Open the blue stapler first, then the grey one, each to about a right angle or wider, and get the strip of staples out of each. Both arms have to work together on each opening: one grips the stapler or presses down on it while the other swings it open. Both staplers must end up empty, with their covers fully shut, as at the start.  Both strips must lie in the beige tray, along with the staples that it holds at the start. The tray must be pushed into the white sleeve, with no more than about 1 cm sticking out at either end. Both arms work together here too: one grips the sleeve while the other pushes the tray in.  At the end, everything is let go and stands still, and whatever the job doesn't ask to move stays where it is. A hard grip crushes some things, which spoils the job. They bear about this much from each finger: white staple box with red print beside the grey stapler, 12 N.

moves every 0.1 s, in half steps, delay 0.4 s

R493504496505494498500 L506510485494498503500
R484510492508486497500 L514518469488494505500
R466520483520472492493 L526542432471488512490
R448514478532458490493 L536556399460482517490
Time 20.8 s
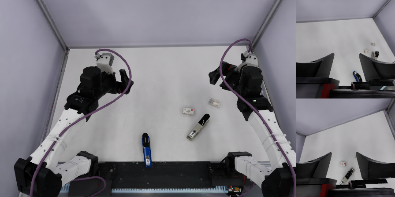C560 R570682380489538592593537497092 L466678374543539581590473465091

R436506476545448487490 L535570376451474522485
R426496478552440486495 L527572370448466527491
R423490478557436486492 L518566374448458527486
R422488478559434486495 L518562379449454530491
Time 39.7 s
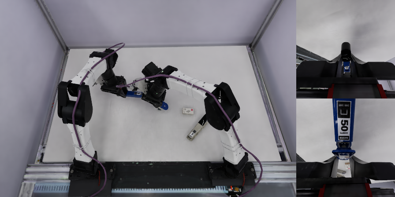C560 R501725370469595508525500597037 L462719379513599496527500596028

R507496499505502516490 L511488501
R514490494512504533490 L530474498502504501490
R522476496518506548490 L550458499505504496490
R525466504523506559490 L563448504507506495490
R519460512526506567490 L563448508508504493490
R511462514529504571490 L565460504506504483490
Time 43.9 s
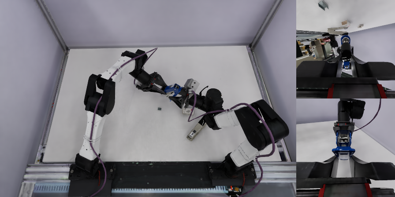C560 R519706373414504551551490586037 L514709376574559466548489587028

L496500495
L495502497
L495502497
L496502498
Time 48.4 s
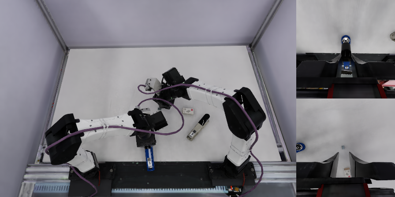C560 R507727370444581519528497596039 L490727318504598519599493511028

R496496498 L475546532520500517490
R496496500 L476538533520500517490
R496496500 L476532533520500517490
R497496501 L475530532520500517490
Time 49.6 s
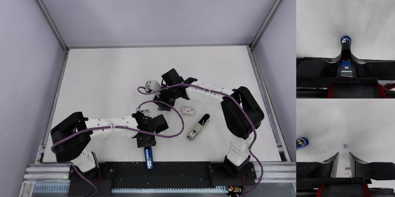C560 R507728368445582515526500596039 L490733320501597522599496512028

L484504514510498507490
L487502511506498505490
L489502508504498505490
L490502506
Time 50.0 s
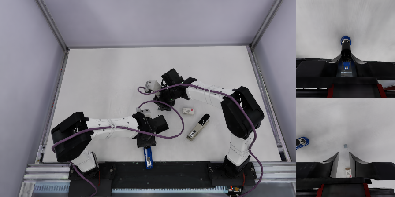C560 R507728368445582515526500596039 L489734321499597526599498511028

L491502504
L489502503
R495514506498500490500 L489502503503500504531
R488530510496498482500 L489502503503500504531
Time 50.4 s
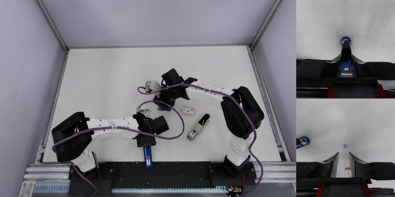C560 R507728368445582515526500597039 L489734322499596528599498511028

R487546511493498474500 L491480500501500503529
R498568504491498466500 L507448490
R514570494488500467500 L515412485495500493500
R522560493491500470500 L523380482497500489500
R523544494493500478500 L525382486496498487500
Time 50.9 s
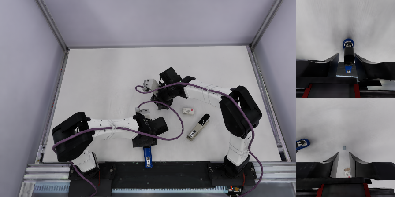C560 R503728371446583515525498597039 L486735323494595531599502511058

R522534496497500485500 L517402480495498488500
R521532495497500487500 L507440479493498492500
R519530494497500489500 L506462480492498494500
R519534494497500489500 L513466484494498490500
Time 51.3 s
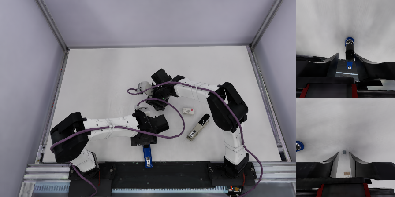C560 R502735371455588512524500597039 L487725323494595532599503510058

R517536493497500489500 L520466488496498487500
R517538493498500490495 L523466490495498484500
R517538493498500490495 L525466490495498484500
R517534493497500492494 L525470490495498484500
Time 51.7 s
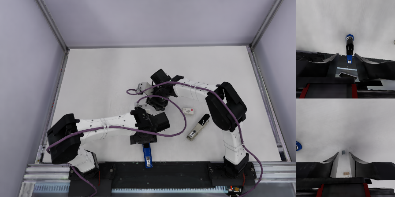C560 R502736371456589512525500597039 L485722322491595531599506510058

R518536491496500491500 L519480490495498488500
R521536490497500489500 L508494488494498495500
R521536490497500489500 L503502490
R521534490496500491500 L500502496
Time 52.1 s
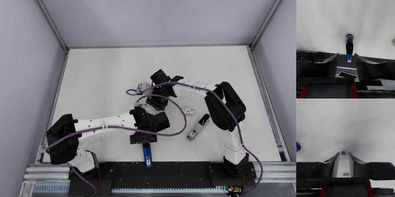C560 R502737371456589512525499597034 L487718322494595531599502511058

R521532490496500491500
R519532490496500491500
R518524491497500492500
R511512497
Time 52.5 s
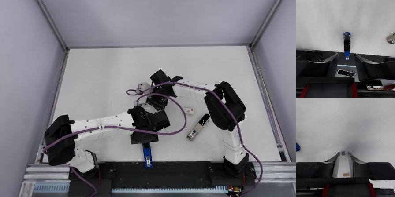C560 R502737371456589512525499597033 L488717320496596529599500512058

R508506497
R508506497
R506506497
R506506497
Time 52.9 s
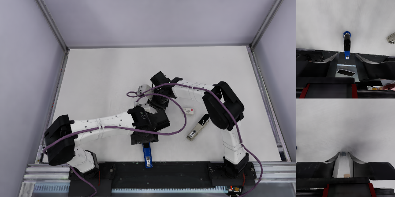C560 R503740370458590511524500597032 L488717320497596528599500512058

R506506497499500497475
R506506497499500497475
R507506495499500497483
R505506494
R505506494
R505506494
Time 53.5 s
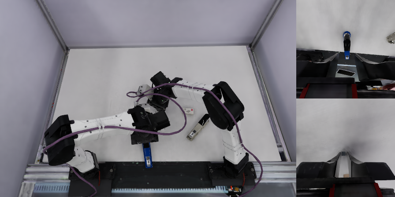C560 R503740371459590512525499597018 L488717320497596528599500512058

R505506494496500498504
R505506494
R505506494
R507506495
R508484493
R508462493
R536444496496520498500
R566428498496540498500
R590424504499562502500
R603426510503576504500
R607436519503584506500
R601448523503586506500
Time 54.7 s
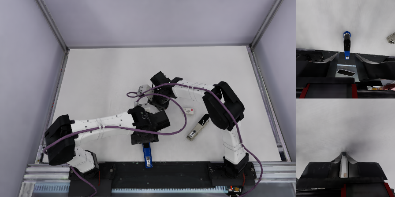C560 R505740370461591511526499597011 L488717320496596528599500512058

R597452525505586507500
R597452525507586508500
R596448527508588506500
R599448526510588507500
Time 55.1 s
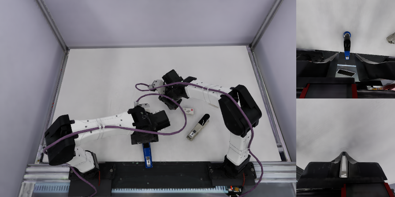C560 R522733368469592522557500582011 L488717320496596529599500512058

R599450526510588507500
R604456516506588505500
R607456515507588504500
R607458510505586503500
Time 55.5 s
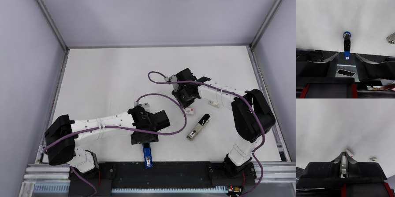C560 R537730371480592533584499555011 L488717320496596529599500512058

R609458507504586502500
R613460504504586502500
R611462503504586502500
R609460502506584501500
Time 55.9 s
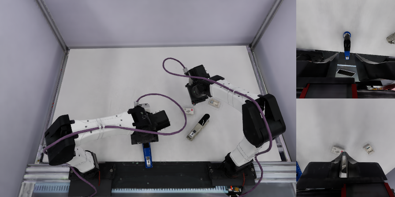C560 R552727373493592540598499519011 L488717320496596529599500512058

R594474506506574501500
R578488511507562499500
R551500515509542500500
R531510514507528499500
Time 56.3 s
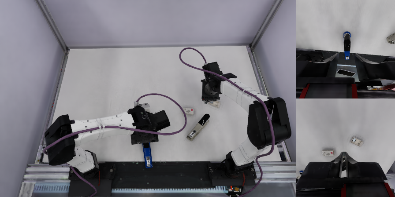C560 R568725374509592538598498481011 L488717320496596529599500512058

R519510512506518501500
R515506510504514500500
R514496512507512499500
R513490514507512499500
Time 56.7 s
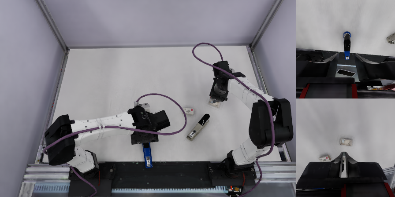C560 R576725374517592536592498461011 L488717320496596529599500512058

R512492511507510499500
R513492509505510498500
R512492508505510498500
R509492505503508499500
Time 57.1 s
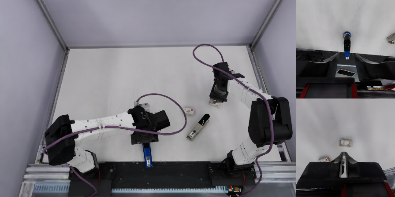C560 R576727374517592536592499460011 L488717320496596529599500512058

R504494505
R503494504
R501494503
R498494504
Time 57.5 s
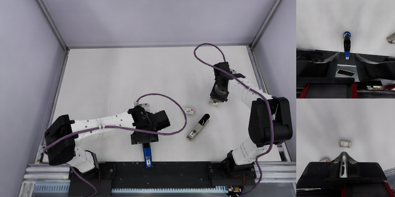C560 R577727375519591536590499456011 L488717320496596529599500512058

R498494504
R498494504
R498494504
R498494504
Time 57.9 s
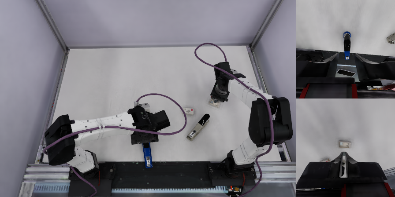C560 R578727375520591537589499455011 L488717320496596529599500512058

R499494502
R499496502
hold
hold
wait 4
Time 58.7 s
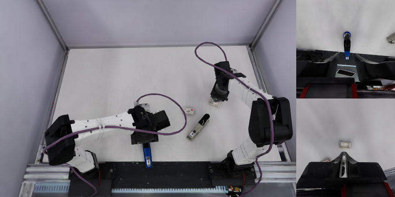C560 R578726376520591537589499455011 L488717320496596529599500512058

hold
R503512504
R507526508500502500500
R511538513500506500500
R514548516500506500500
R514552516500508500500
R513550514502506501500
R510546507
R508544502
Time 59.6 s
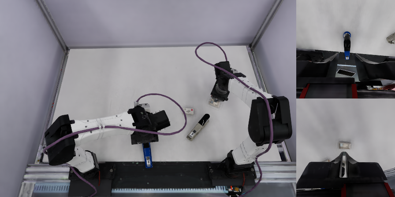C560 R579729377520591536589499454011 L488717320496596529599500512058

R505542496
R501538494
R502534492
R501530489
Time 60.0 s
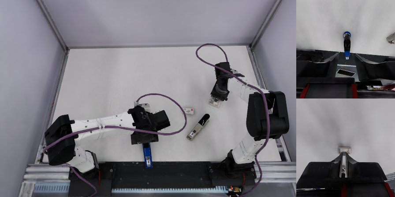C560 R580733380521590537588499452011 L488717320496596529599500512058

R502528488
R503528486
R503528486
R503526486
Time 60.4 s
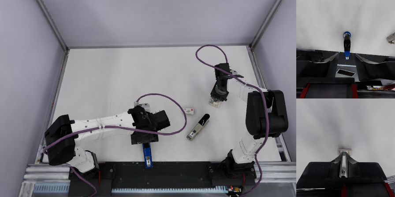C560 R580734380521590538588500452011 L488717320496596529599500512058

R502524488
R499514493
R498504499
hold
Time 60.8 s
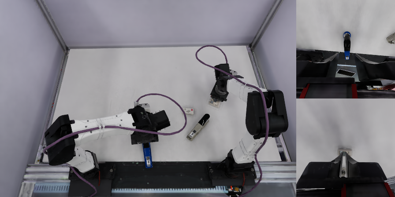C560 R580736380521590537587500452011 L488717320496596529599500512058

hold
hold
hold
hold
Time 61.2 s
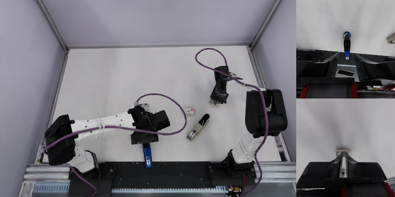C560 R581738379521591536587499451011 L488717320496596529599500512058

R498498499500502500514
R498498499500502500509
R498498499500502500507
hold
hold
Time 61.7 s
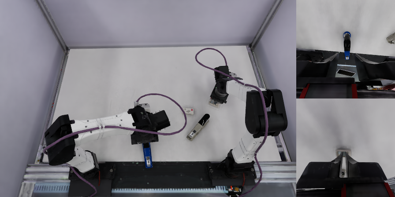C560 R581738379521591536587499451012 L488717320496596529599500512058

hold
hold
hold
hold
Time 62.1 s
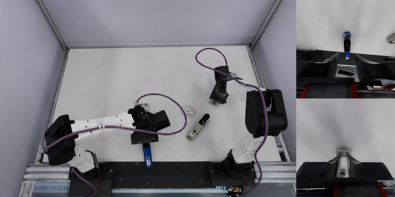C560 R581738379521591536587500450021 L488717320496596529599500512058

R500476500
R501454498
R478424477512486495507
R453392465530474491507
R427386442546460485507
R412404421548452482500
R415434416548450477500
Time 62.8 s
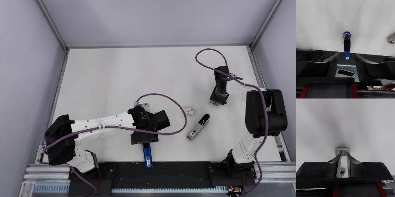C560 R581737376521592533587498450022 L488717320496596529599500512058

R420448423549452476500
R423450431553454476514
R425448436555458477514
R427448437557460477510
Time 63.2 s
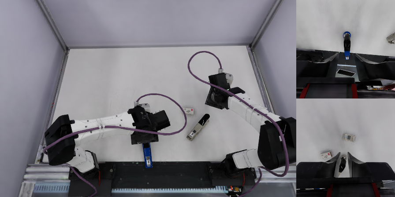C560 R566721364514581557596503472028 L488717320496596529599500512058

R427450436556462479500
R429454432558464480500
R431454433558468483500
R431456433559470486514
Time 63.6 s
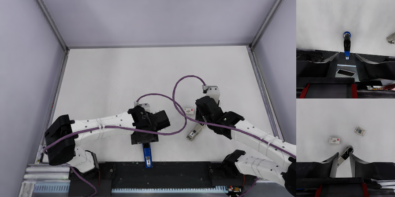C560 R551715349500564577600497503041 L488717320496596529599500512058

R433456434559474490514
R429460432561472491510 L512480504503504499500
R426464430560470493500 L521460507504510497500
R432470436556472493508 L546414515508520497500
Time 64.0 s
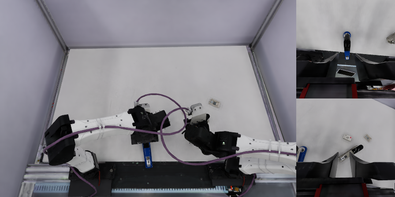C560 R539711336482547586595485528043 L488717320496596529599500512058

R435470442549476496508 L560380520510528498500
R442466456540482501507 L580368523515540501500
R448468466532486503500 L587376527518548505500
R454466490524490506500 L598414533520558508500
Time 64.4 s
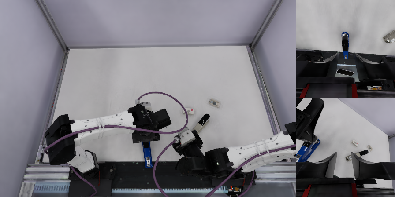C560 R524710321460524589582465546056 L492712322500595530600497509058

R454466506516492508500 L611448537524566510500
R463468519511496510500 L624492544528570508500
R466470527503496511500 L636516546529574504500
R477478522503496508500 L638554547530572499500
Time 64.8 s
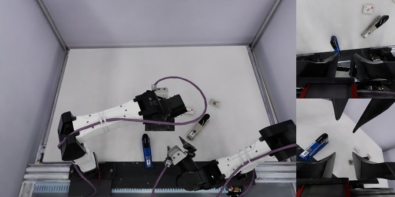C560 R516709315451510586574453548063 L510690328514591538599490489058

R483484511502496505500 L644578547529568492500
R486490502501494503500 L634604542526560489495
R488494501 L622626534523552487495
R491494500 L603626528515542488495
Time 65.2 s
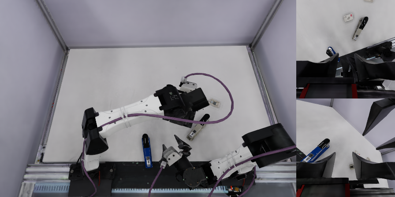C560 R513707318450506587575453546063 L529693334522588542590498457058

R493494501 L594612528510532485500
R495496502 L577572526506522483500
R495494502 L561544522504514484500
R496496503 L538520513502508488500
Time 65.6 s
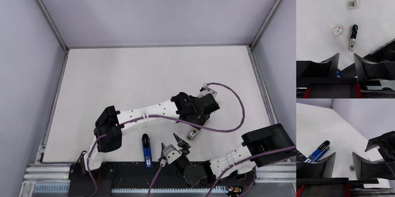C560 R512706318449505586575454547063 L543711340532584544577504436053

R497496501 L525510508498504490500
L517504506497504492500
L513502505497502492500
L513502505497502492500
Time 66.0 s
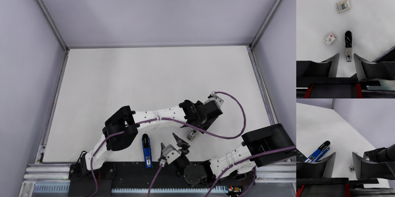C560 R511706318448505585574453548063 L551721342539581543571503430053

L512502504497502492500
L510504503498502495500
L504506500
L499508497
